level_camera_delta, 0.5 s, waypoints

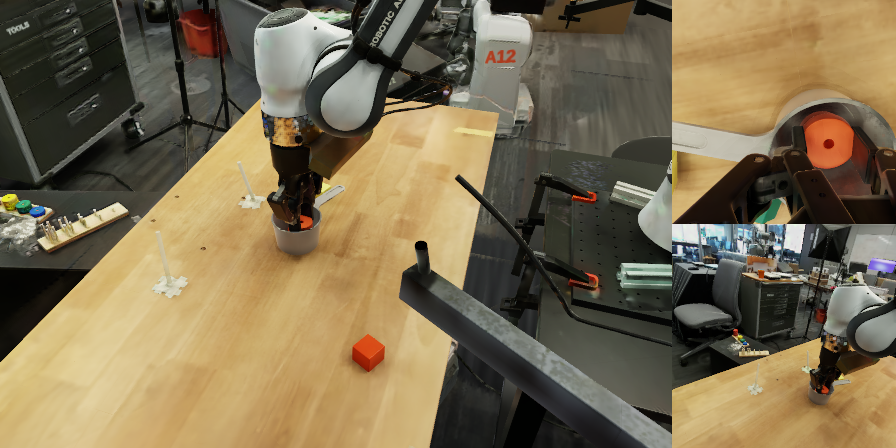R -62 586 743, 3 100 -1, -49 1 -87, 36. Camera 639, 0 62 78, 100 0 0

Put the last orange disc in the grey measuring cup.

R494501502501500503464
